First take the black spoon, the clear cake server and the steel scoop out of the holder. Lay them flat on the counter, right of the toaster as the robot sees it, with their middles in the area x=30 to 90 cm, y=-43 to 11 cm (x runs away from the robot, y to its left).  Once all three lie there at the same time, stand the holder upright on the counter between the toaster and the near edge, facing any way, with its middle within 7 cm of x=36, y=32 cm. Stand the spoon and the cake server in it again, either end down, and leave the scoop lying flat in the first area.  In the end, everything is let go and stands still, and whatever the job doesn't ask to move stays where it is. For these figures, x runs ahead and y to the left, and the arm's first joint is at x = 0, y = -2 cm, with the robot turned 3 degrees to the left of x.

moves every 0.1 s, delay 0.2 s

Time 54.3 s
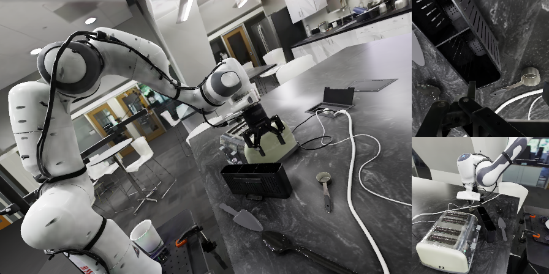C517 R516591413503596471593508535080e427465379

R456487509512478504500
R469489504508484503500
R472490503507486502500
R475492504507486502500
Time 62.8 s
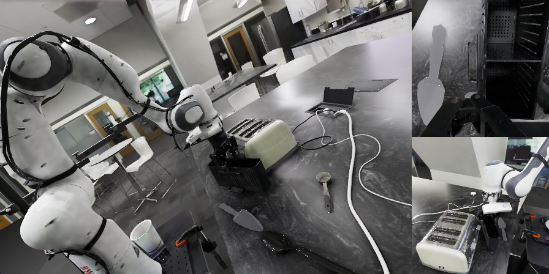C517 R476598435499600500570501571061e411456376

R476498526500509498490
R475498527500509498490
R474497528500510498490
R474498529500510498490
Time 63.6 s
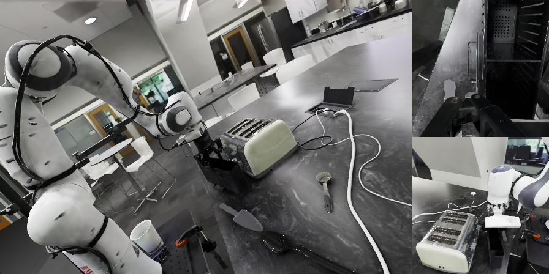C517 R459598450498600500581502559061e407456380

R494513513500505498490
R496513514501504498490
R498512514501504497490
R499511516502503497490
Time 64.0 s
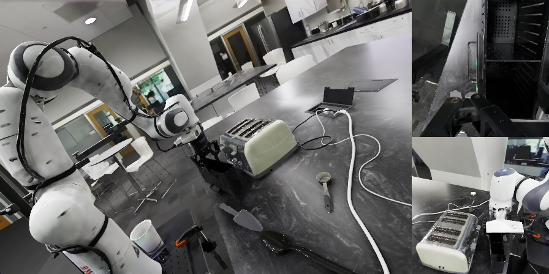C517 R455600453498600499583503555061e407456381

R500511516502503497490
R501511516502503497490
R502510516502503497490
R504508515502502497490
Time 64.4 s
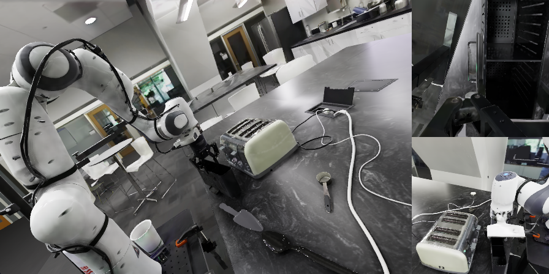C517 R452602454498600498584503554061e407457383

R506506514503502497490
R508505512503501497490
R508505511503501497490
R508505511502501497490
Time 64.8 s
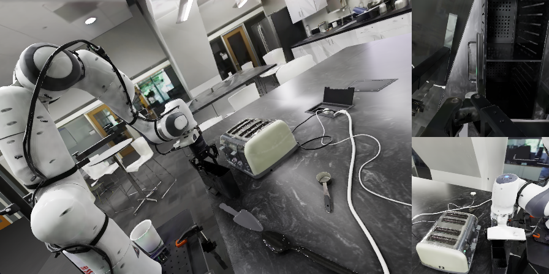C517 R451603455498600498585503553061e408457384

R507505511502501497490
R505504509
R503503507
R502502504
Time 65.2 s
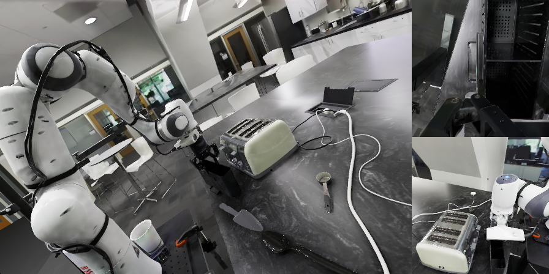C517 R452604456500600499585501552061e409458384

R502500502
hold
hold
hold
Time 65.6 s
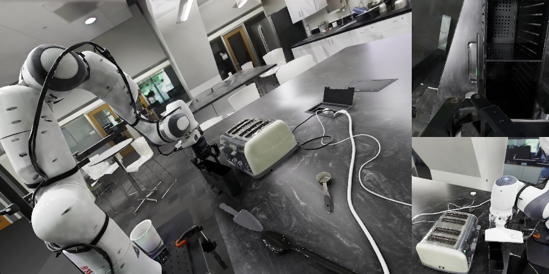C517 R453605458500600500585500552061e410458386

R499499498
R499499498
R499499498
R499499498
R499499498
R499499498
R499499498
R499499498
R499499498
R499499498
R499499498
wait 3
R500497499500500500520
R500496499500500500520
R502478493500500500520
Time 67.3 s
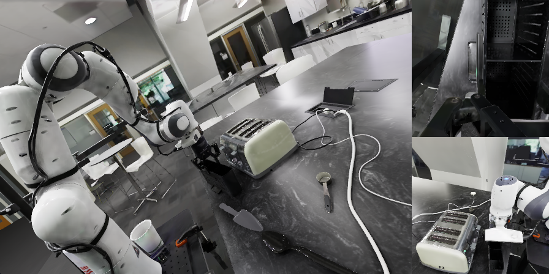C517 R453605458501600500585500552061e409458385

R503461487499499500513
R507462472497498500500
R509470461497497499500
R510482453497497499500
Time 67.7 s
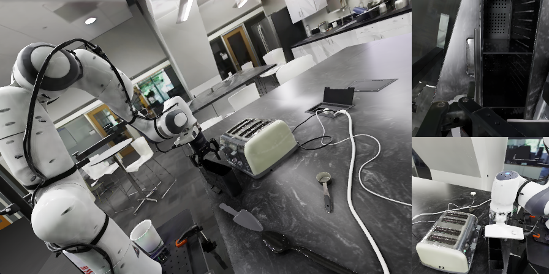C517 R455599457502600499585498552080e406456383

R510494449496496500500
R511501448496496500500
R512504449496496499500
R514505450496495499500
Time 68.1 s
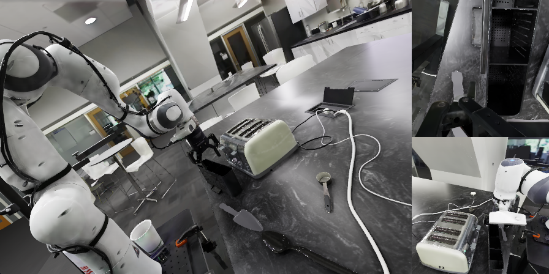C517 R459592444505600496584498554080e399452375

R515505451496495498500
R516505453496495498500
R517507454497495497500
R517508455498494497500
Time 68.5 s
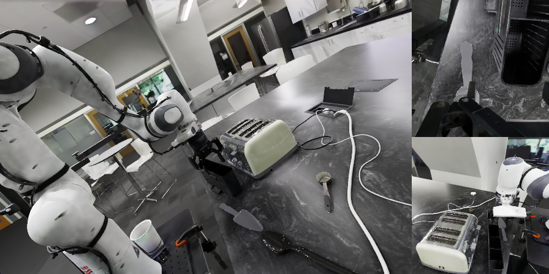C517 R462592429507599491583500556080e396451371

R517510455498494497500
R516511454498494497500
R517512454498495497500
R517512455498495498500
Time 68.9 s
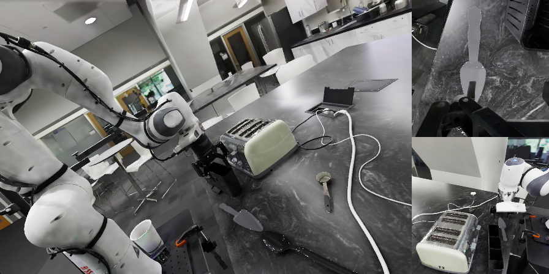C517 R467594415510599487581499559080e394450368

R517513456498495498500
R517514456497494498500
R517515456497494498500
R517517457498495498500
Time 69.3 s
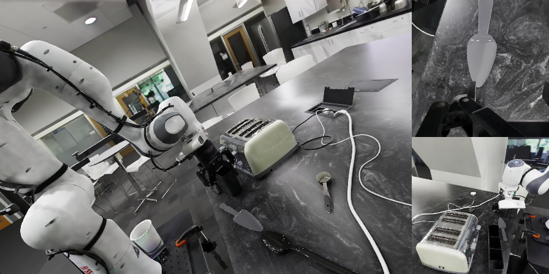C517 R471596401514598483579499561080e395450365

R517519458498496498500
R516521459498496498500
R516523459499497498500
R516525460499497499500
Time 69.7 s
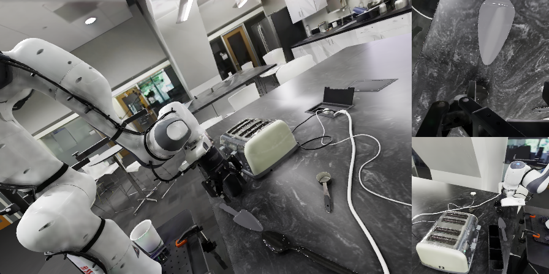C517 R476599386518596480576499565080e397450363

R515525462499498499500
R512521474
R513520479500498500500
R514518483
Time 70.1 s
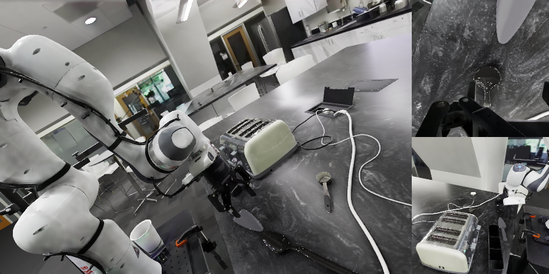C517 R479602373522595477574500568080e401451361

R514517484
R513517485501499501500
R511516487
R510516490501499500500
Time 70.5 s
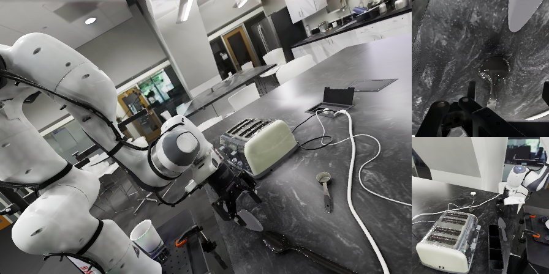C517 R481605367523594476572500569080e405452360

R509515491
R508514492
R508514492501499501500
R508514492
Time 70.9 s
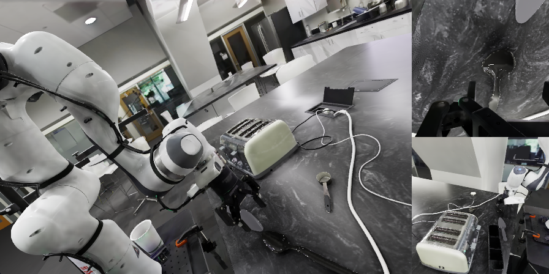C517 R483606363525594475572500570080e408452359

R507513495
R506512498
R506512499
R505511500
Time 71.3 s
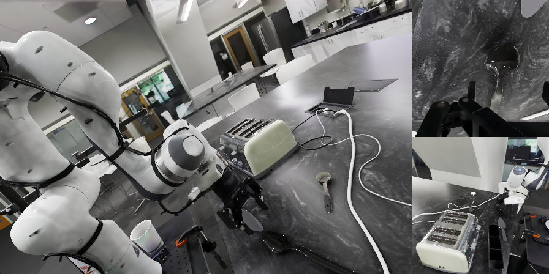C517 R484607361525593474571500570080e409453359

R505511500
R504511500
R504510500
R503508500
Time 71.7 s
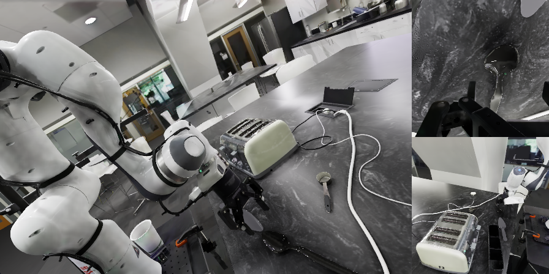C517 R484607361525594475571500570080e410453359

R502504500
hold
hold
R499497500
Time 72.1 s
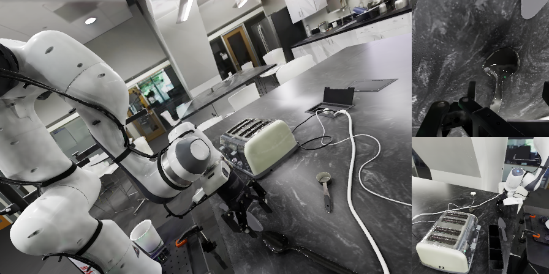C517 R485610361524594476571500570080e413455359

R499497500
R499497500
R499497500
R499497500
R499497500
R499497500
R499498500
R498499500
R497499500
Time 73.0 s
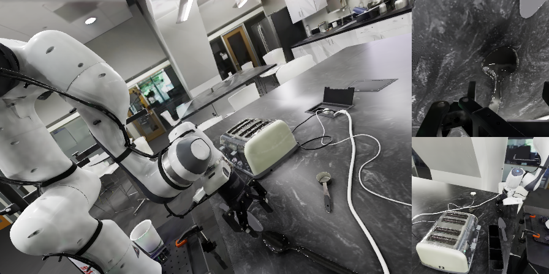C517 R485610361524594476571500570080e414455359

R497500500
hold
hold
hold
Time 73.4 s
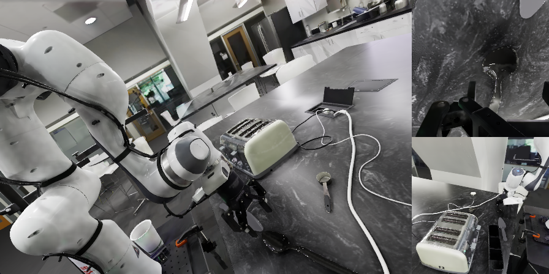C517 R485610361524594476571499570080e413454359

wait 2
R504514495
R508525492
R511534490
R511532493
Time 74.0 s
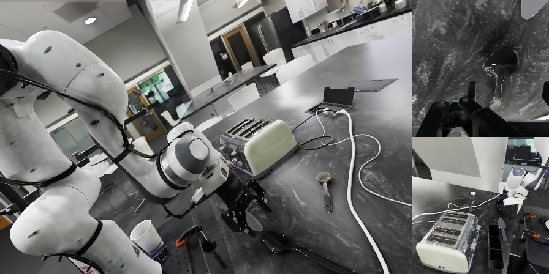C517 R485610361525594476571499570080e414455359

R512534495
R512532497
R512529497
R511527497
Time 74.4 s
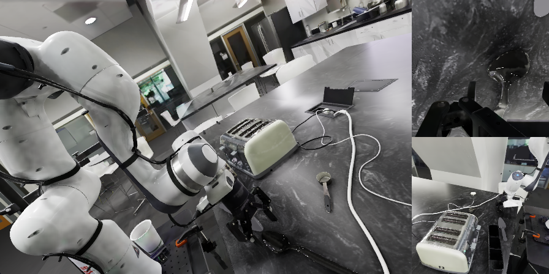C517 R486616358525593475571500570080e421458359

R510524498
R508522498
R508520499
R507519499
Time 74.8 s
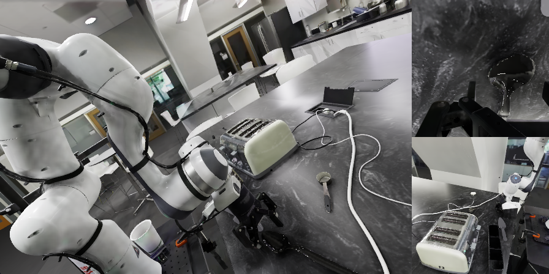C517 R487621357525593474571500570080e427462360

R507519499
R506517500
R505514501
R504512501
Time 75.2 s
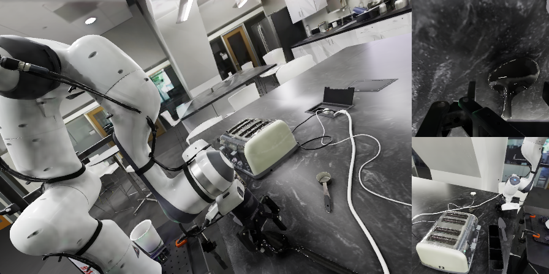C517 R488624356525593474571500570080e430464360

R504510502
R503509502
R503508502
R503508501
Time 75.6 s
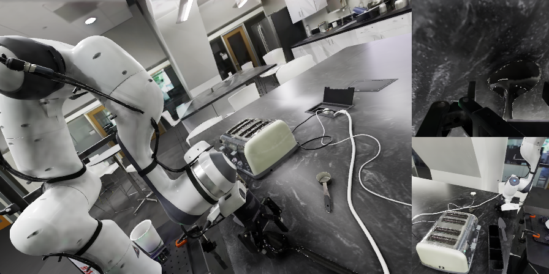C517 R489625356525593475571500570080e431465360

R502506501
R501504501
hold
hold
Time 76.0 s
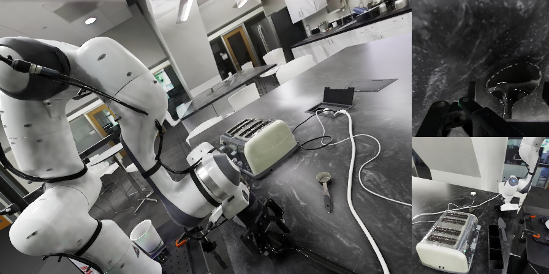C517 R490627356524594476571500570080e433466360

R500498501
R500498500
R500498500
R500498500
R500498500
R500498499
R500498499
R500498499
R500498500
R500498500
R500498500
R499498499
R499498499
R498499499
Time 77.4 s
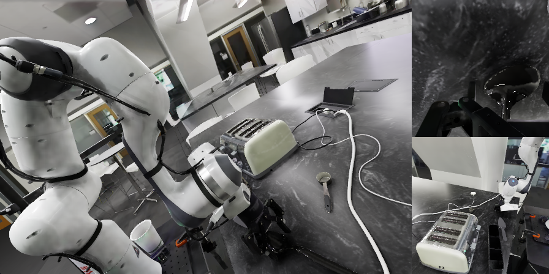C517 R490628356524594476571500570080e434467360

R498499499
R498500499
R498500499
hold
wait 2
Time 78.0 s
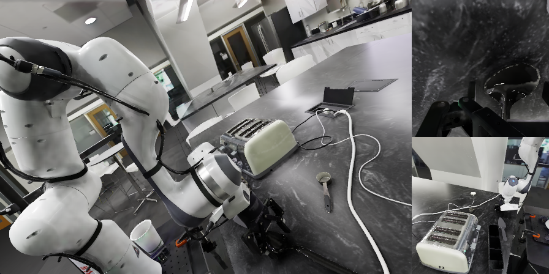C517 R490627356524594476571499570080e433467360

hold
R500500499499501500460
R500500499499501500460
R500500499499501500460
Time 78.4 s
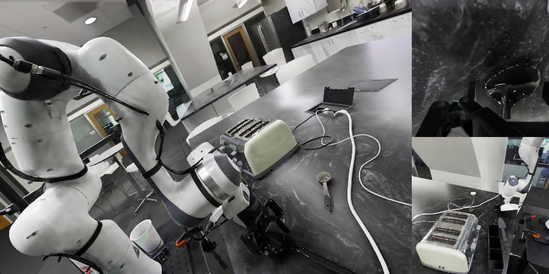C517 R490627356524594476571499570079e433466360

R500500500499501500460
R500500501500501500460
R500500501500501500460
R500500501500500500460
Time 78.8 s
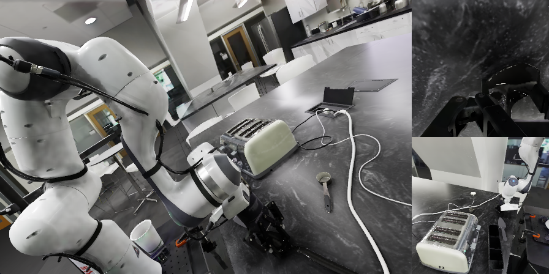C517 R490627356524594476571500570053e433466360

R500500501500500500460
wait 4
R496482512501500501490
R492464523502501502490
R487458534502501502490
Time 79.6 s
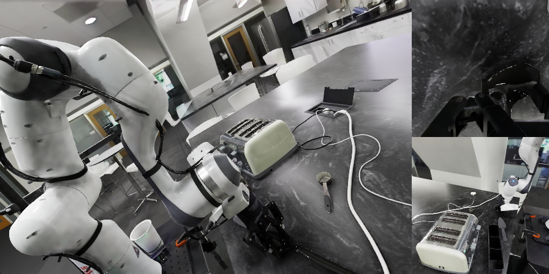C517 R489627356523594476572500569053e432466360

R483458539502500501490
R479464539502500502490
R483475527
R485479526502499502490
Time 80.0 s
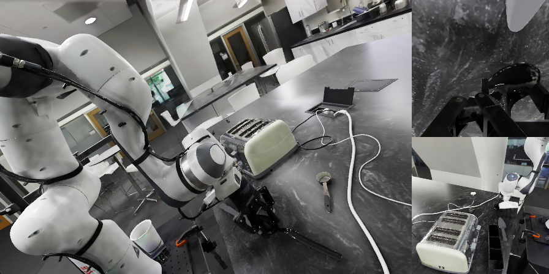C517 R487618366521595478574499567053e423460361

R486481529503500502490
R486480535503500502490
R490484528
R490482530502500501490
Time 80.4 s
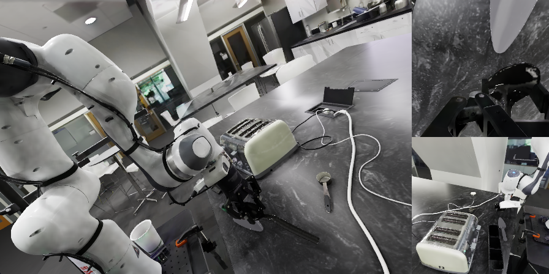C517 R482612376518597481575499566053e415455362

R490481532502500501490
R489479538503501502490
R493483530
R492482531503500501490
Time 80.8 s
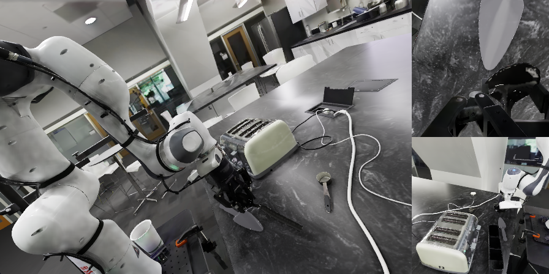C517 R478608386515597483577499564053e408453364

R492481533503500501490
R490479538503500502490
R494483530
R494481533503500501490
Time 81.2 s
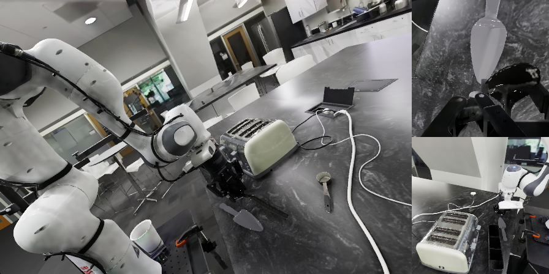C517 R474603395512598486578499563053e402451366

R494481535503501501490
R493479541504501501490
R497482534
R497481536503500501490
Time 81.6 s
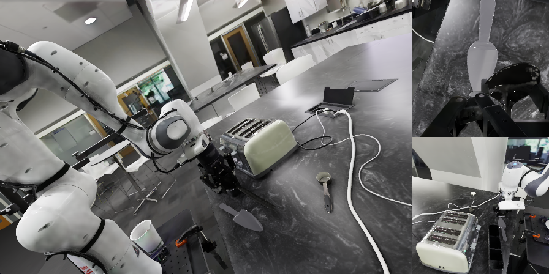C517 R469599405510599488579500562053e397450367

R497480538503501501490
R495478544504501502490
R498482536503500501490
R497481538503501501490
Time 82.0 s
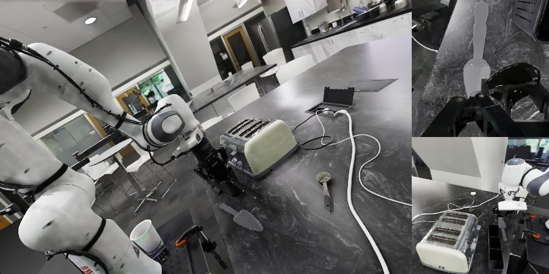C517 R466594414508599491580499560053e393450367

R496480539504501502490
R494478545504502502490
R497482537504501502490
R497481539504502502490
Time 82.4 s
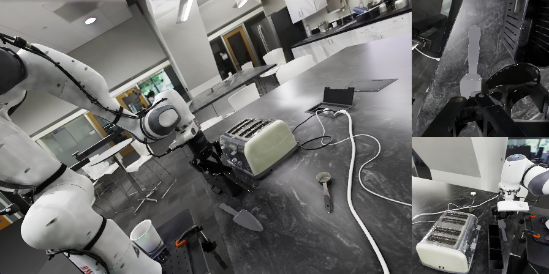C517 R462590424506600493580499560053e391449368

R496481541504503502490
R494479547504503502490
R496482539503503501490
R495482541503503502490
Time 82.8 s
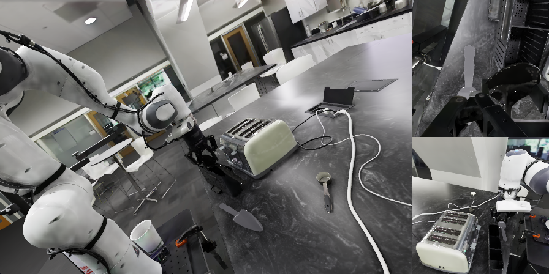C517 R459585434504600497581499559053e389449369

R494482543504504502490
R494481546504504503490
R496484540504504502490
R498486537503504502490
